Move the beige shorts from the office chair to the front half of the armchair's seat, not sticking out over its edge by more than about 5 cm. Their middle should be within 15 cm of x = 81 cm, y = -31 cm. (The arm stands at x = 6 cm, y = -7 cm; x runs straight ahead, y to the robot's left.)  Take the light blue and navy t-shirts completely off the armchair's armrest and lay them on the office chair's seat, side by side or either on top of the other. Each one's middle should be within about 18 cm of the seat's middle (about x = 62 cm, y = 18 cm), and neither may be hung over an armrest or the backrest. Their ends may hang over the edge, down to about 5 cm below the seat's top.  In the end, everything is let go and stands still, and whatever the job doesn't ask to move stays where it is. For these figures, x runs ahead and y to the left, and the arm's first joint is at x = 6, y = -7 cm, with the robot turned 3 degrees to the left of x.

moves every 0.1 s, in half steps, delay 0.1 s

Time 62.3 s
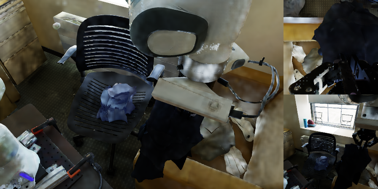C551 R529623335499600502409499541013e413527324

R395576742502492498490e472498536
R353584744502492500490e466498536
R318586724502494500490e462498532
R292586693500494500490e457500528
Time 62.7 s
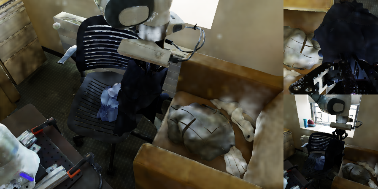C551 R503640388498600504406497535013e408527332

R274586652498496500490e451500525
R274582608498496498490e451500519
R291574565498496496490e453500511
R315564532498498496490e456500504
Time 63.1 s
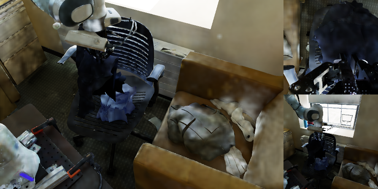C551 R449660420498600502404498529013e398527336

R354550510498500496490e464502502
R398536498e472500500
R446520493498500498490e484500499
R484508495e494500500
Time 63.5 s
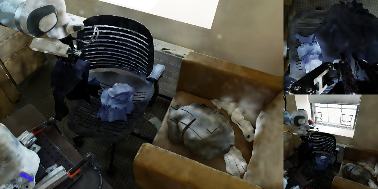C551 R426668421500600501404500529013e393527337

hold
hold
hold
hold
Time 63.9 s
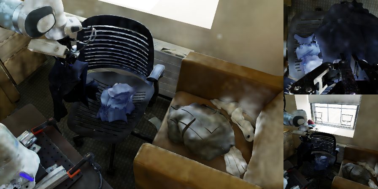C551 R425668421500600501404500529013e392527337

hold
hold
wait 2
R500528504
R500558508
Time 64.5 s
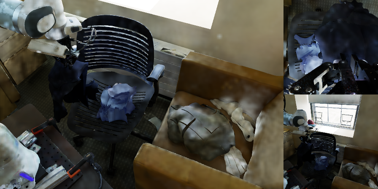C551 R425669420500600500404500529013e395527338

R501576514
R507574516
R507568516
R501568516
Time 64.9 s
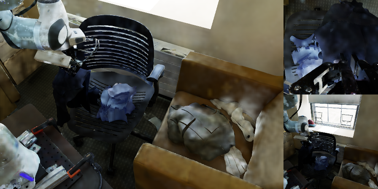C551 R425683422499600500404499529013e417532346

R503566522
R508564530
R508564532
R510558540
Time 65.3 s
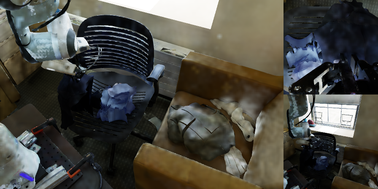C551 R426697427500600500404500529013e430541356

R515550549
R517544553
R515544553
R515540557
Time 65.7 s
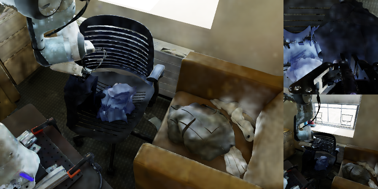C551 R429707437500600500404500529013e436552366

R517536559
R517540555
R515546551
R511550549
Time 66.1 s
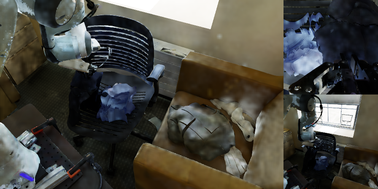C551 R433713449500600501404500529013e439561374

R508552546
R511552547
R513548551
R513546547
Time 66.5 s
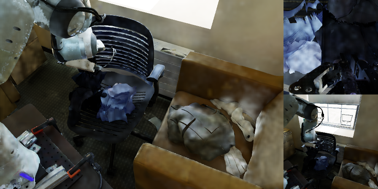C551 R436723460500600501404500529013e441573381

R510542540
R510536532
R507526522
R505522518
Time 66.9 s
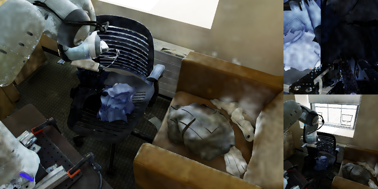C551 R438731468500600500404500529013e441583385

R503518516
R503518514
R500518508
R498520506
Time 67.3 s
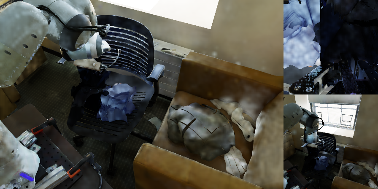C551 R440733471500600500404500529013e441587387

R498520508
R496520508
R494520506
R492516502
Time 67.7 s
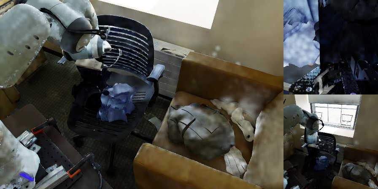C551 R441735473500600500404500529013e441590388

R492514498
R490512495
R490512495
R490512495
R490512495
R490512495
R490512495
R490512497
R490512497
R490512497
R490512497
R490512497
R490512497500498500536
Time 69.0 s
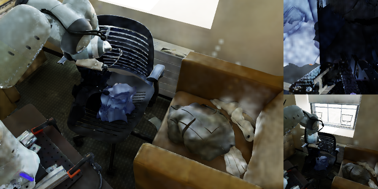C551 R441735474501600500404500529013e441591388

R490512497500498500536
R490512497500500502534
R496506498500500500526
R502500500500500500517
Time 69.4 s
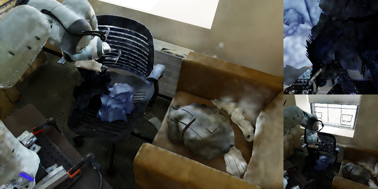C551 R440737473500600500404500529037e440592388

R498500498500500500508
hold
hold
hold
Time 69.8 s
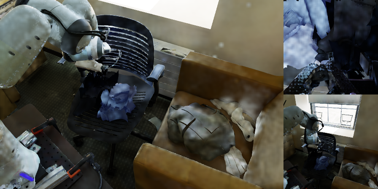C551 R440737473500600500404500529050e440592388

hold
hold
hold
hold
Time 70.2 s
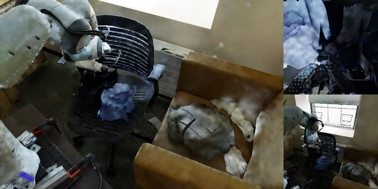C551 R440737473500600500404500529050e440591388

R500454496
R500410492
R498384472
R496398456
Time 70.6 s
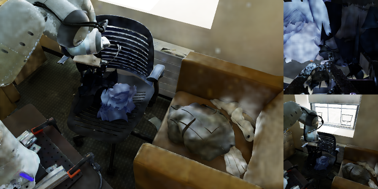C551 R440725472501600501404501529050e440582385

R495418442
R495418436
R494418426
R494420424
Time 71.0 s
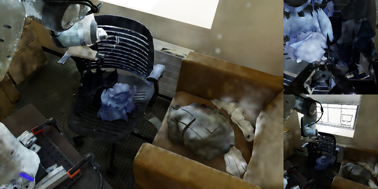C551 R440706461501600500404501530050e439562374

R494424424
R494424426
R494422426
R494422426
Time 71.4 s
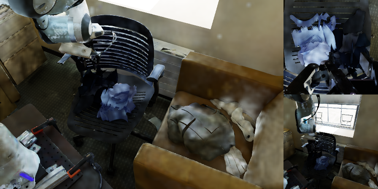C551 R439690445501600500405500530050e434546360

R496454456
R495486486
R494508508
R500504504
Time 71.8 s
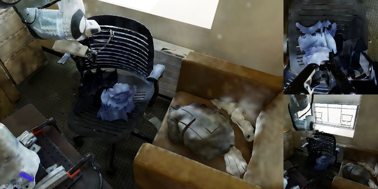C551 R438682438500600501404500530050e427537351

hold
hold
hold
hold
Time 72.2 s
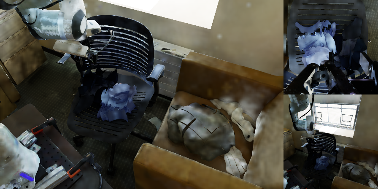C551 R438682438500600501404500529050e428538352

hold
hold
hold
hold
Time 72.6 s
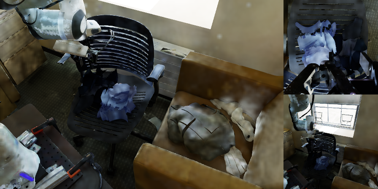C551 R438682438500600501404500529050e428538352

hold
hold
hold
hold
